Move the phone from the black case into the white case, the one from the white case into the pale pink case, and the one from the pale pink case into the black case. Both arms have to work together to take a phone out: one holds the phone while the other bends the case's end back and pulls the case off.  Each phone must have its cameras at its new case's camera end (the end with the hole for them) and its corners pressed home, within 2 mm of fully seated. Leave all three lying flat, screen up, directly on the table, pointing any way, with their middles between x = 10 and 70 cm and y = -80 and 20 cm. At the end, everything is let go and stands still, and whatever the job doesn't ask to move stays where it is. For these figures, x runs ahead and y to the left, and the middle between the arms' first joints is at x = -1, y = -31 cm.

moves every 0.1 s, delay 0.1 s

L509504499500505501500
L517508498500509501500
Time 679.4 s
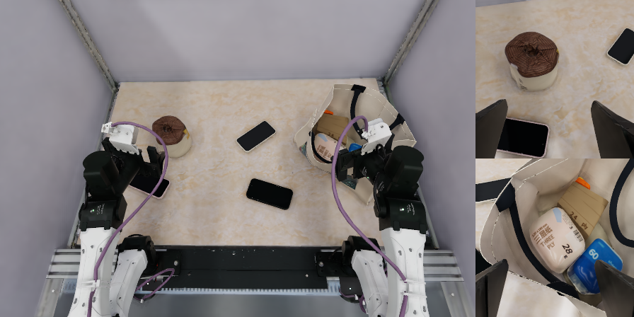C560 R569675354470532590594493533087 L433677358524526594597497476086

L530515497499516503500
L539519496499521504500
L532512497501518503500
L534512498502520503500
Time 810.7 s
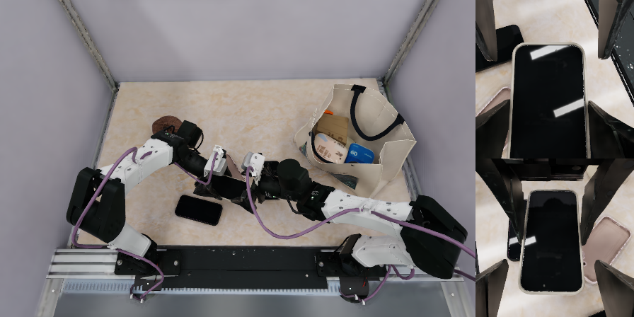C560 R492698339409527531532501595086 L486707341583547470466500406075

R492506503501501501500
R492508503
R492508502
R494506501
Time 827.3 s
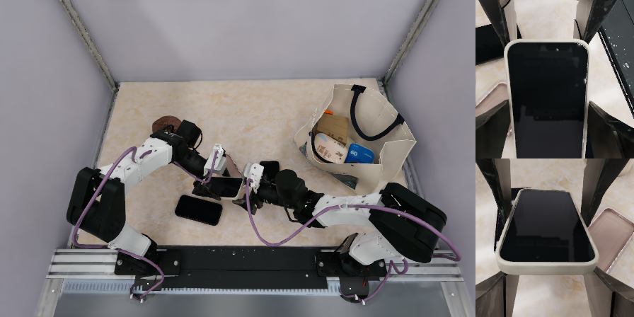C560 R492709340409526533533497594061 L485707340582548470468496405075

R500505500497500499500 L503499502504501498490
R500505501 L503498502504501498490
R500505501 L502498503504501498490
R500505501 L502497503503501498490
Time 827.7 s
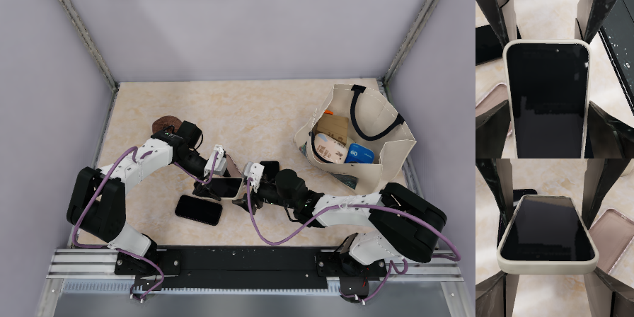C560 R492709339409525532533499594061 L485708340582548470467496406075

R501505500 L502496502503501498490
R501506500 L502496502503501498490
R502505500 L502496502502501498490
R502505500 L501496502
R503501500 L501496502
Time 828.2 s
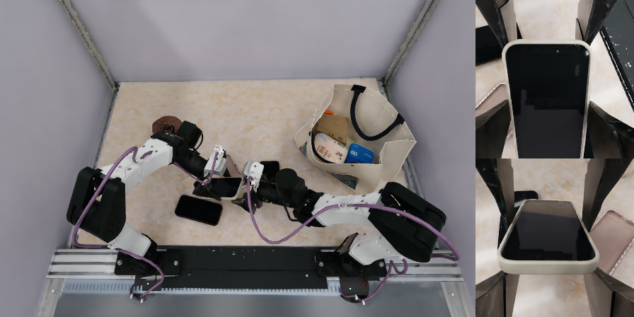C560 R491709340409525532533499594061 L485708341582548470467497406075

R503497500 L501496501
R504491500 L501497501
R505486499 L501496501
R506480499499501498525 L501496501
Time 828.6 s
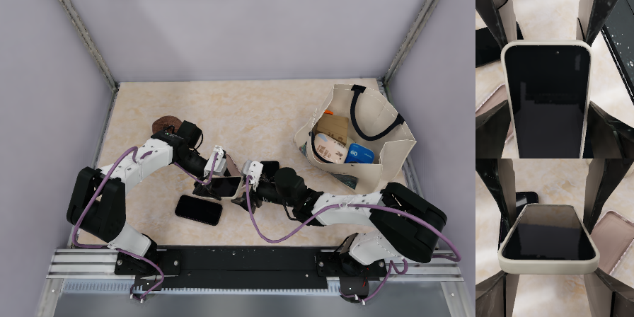C560 R491707340409525532533500595061 L486708341582548470466499406075

R507478498500501498525 L500498500
R508477500501502498518 L498501499
R508478502502503498500 L495504493495499504490
R507483503503503498500 L493507493495498506490
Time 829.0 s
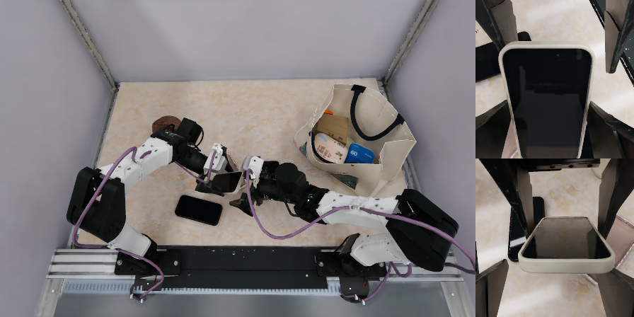C560 R491702338408527529532504595086 L488705343585544471465506407075

R506486504505502499500 L492508494496498507490
R506489505506502499500 L492508495496498506490
R506491505506503499500 L493508496497498506490
R506491506506503499500 L494506497497498505490
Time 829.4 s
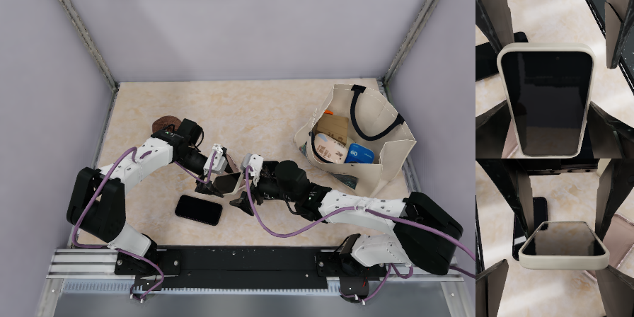C560 R492700338408528528531505595086 L487705342584545470465504406075

R506491506506503499500 L496505498498499503490
R506493506506503499500 L498502499
R505498506504503499500
R507516501499503495500 L503495504502500496490
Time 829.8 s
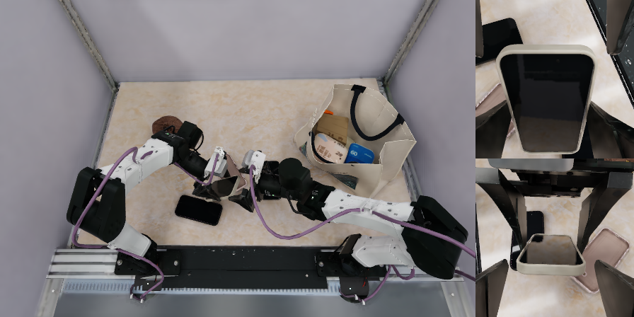C560 R491691339407519531531499595086 L485708340581550469466497406075

R509540498492503489500 L506491506503500494490
R509544497491502488500 L506491506503500494490
R509543495491501488500 L506492505502500494490
R508536494492501490500 L505492504502500495490
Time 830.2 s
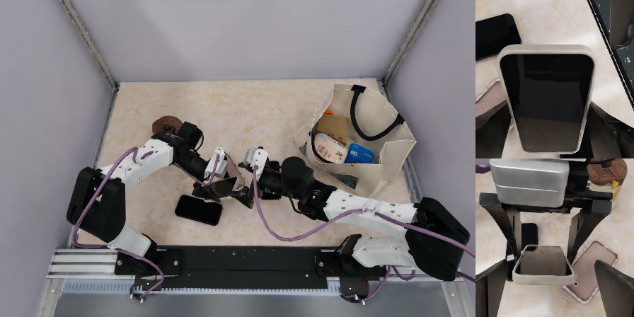C560 R491690340407517533532497595086 L484709340580551470466497406075

R506522496494501493500 L505492502501501495490
R503508498497500497500 L504493501500501496490
L503494500500501497490
L502496501
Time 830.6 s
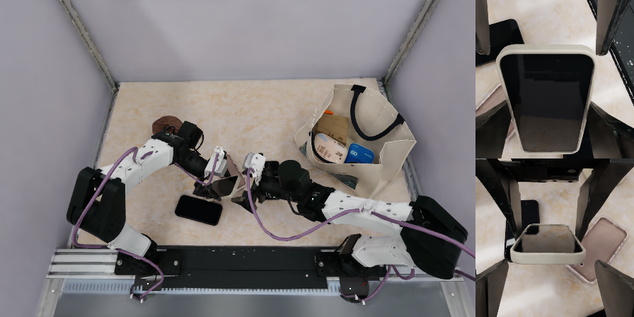C560 R493698339409527532533499594086 L485708340582549470466499406075

R499497500 L501497501
R498496500 L501497502
R498496500 L500498502
R499496500
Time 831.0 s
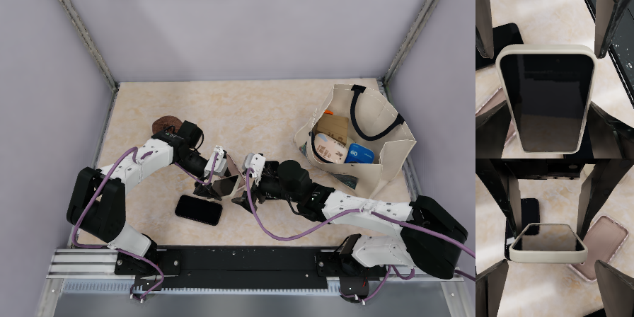C560 R493698339409527532533499594086 L486707341582548469466499406075

R499496500
R499497501
R499497501
R499496501
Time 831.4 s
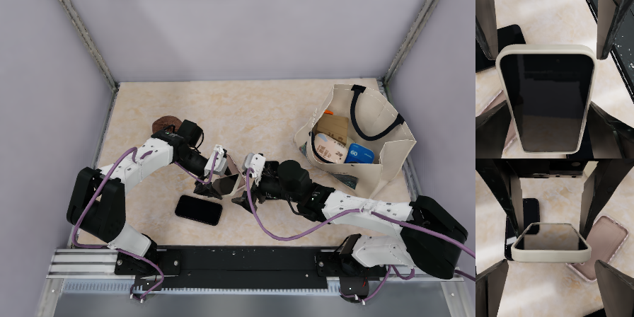C560 R493698339409527532533499594086 L486707341583548470465500406075

R499496500
R498497500
R499497500
R508495497
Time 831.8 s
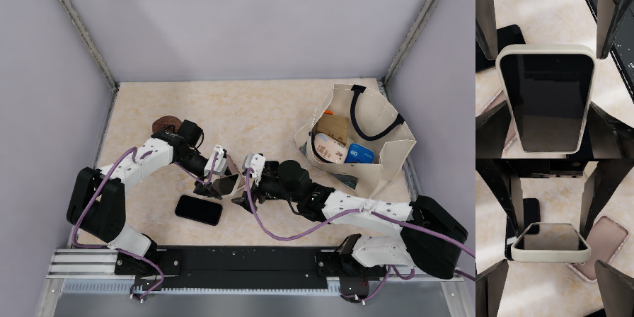C560 R493698339409527532533500594086 L486707341582548470465500406075

R516493495
R521493492
R520498492
R518507491498500497500
R516513491497500495500
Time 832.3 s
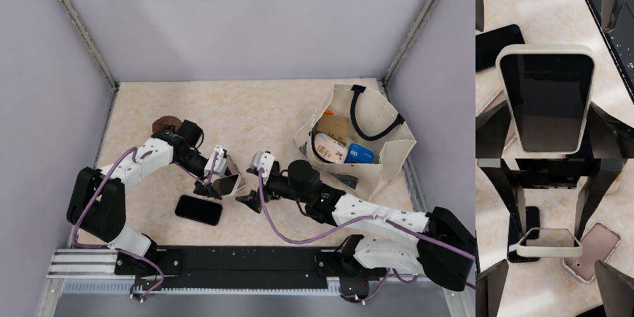C560 R497692338408521533533498594086 L486707341582548469465500406075

R517515491496500495500
R517512492497500496500
R516511493498500496500
R515511492498500496500
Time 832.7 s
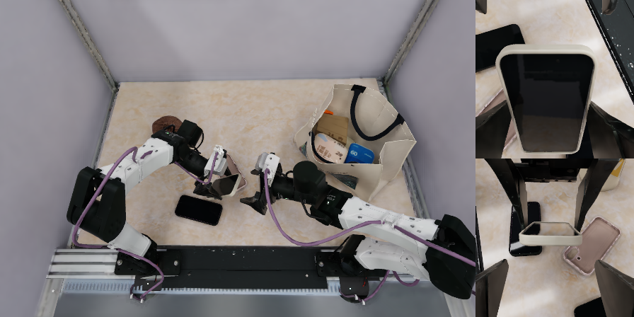C560 R500692337408522533533499594086 L486707341582548469465500406075

R514512492498499496500
R513512493498499496500
R510513495498500496500
R507514495498500495500
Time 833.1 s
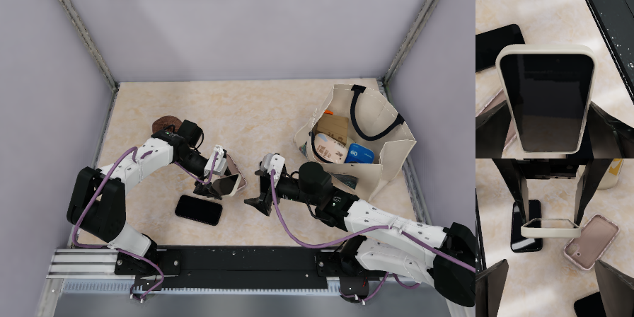C560 R503692336408522532533499594086 L486707341582548469465500406075

R506514495498500496500
R506513496498500496500
R506512497498500496500
R504510497499500497500
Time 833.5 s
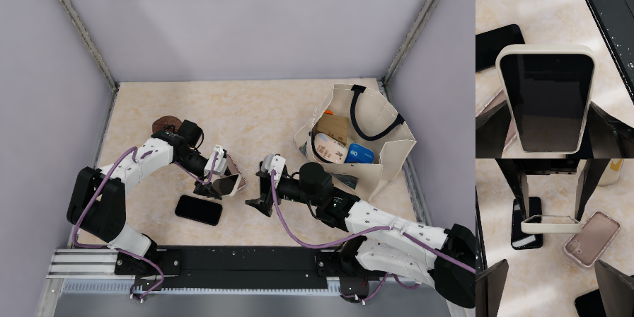C560 R503693335408524532533500594086 L486707341582548469465500406075

R503507498
R502504499
hold
R500498501
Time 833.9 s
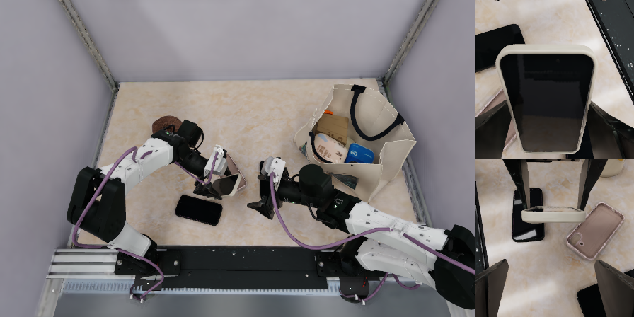C560 R504695334409526532533500594086 L486707341582548469465500406075

R499498501
R499498501
R499498501
R500498501
R499498501
R499498501
hold
R499498501
R496501502 L493498502500495502490
R492504503499500501500 L486495504499491504490
R493504503 L475491507499485507490
R494502503 L466488508499480510490
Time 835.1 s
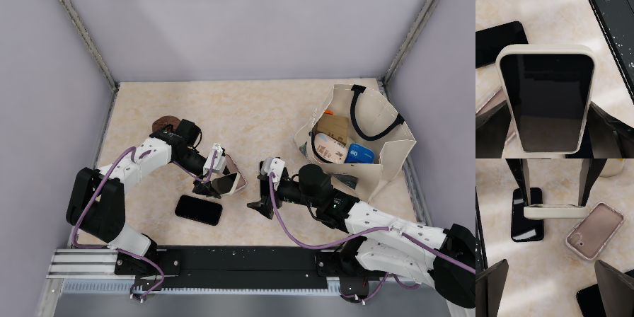C560 R504696335409527531533500594086 L484706342583548473469499405075

R496498502 L459488507498476513490
R497497502 L456490505495474515490
R497498501 L455494504493474516490
R498499501 L455495504492473516490
